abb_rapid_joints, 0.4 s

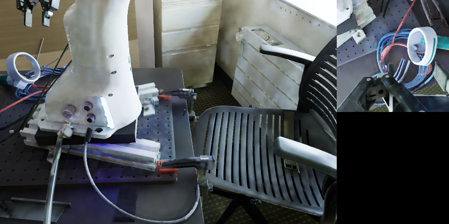R joints 57 13 59 -140 10 118 44, 272 227 147, -59 9 -81, 36 92 -16, 62. Camera -498 -116 460, 77 -3 -64, -3 -100 0
MoveAbsJ [57.0,13.4,59.5,-140.2,10.5,118.2,44.3], vmax, fine, tool0;
g_MoveTo 61.8;

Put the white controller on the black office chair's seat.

MoveAbsJ [60.5,17.4,58.8,-137.9,9.7,119.2,48.8], vmax, fine, tool0;
g_MoveTo 61.5;
